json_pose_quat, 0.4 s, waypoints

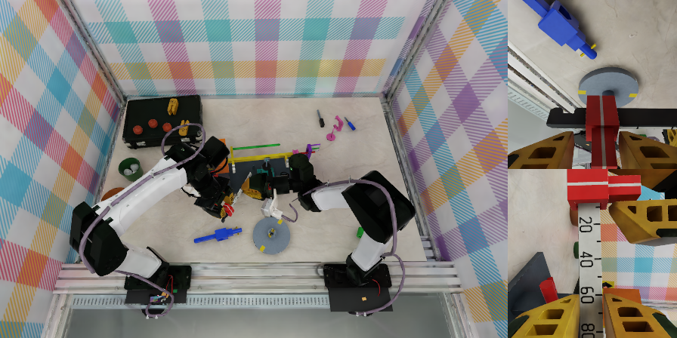R 237 33 143, -4 99 -15, 5 16 99, 15. L 166 90 165, -17 -35 -92, 89 -46 2, 29. Camera -163 1 960, 50 1 -87, -1 -100 -1
{"right": {"position": [0.237, 0.033, 0.143], "rotation": [0.033, -0.007, -0.760, -0.649], "gripper": 0.015}, "left": {"position": [0.166, 0.090, 0.165], "rotation": [0.110, 0.837, 0.509, -0.166], "gripper": 0.029}}

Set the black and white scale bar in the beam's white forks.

{"right": {"gripper": 0.000}, "left": {"position": [0.175, 0.104, 0.206], "rotation": [0.120, 0.837, 0.507, -0.167], "gripper": 0.030}}
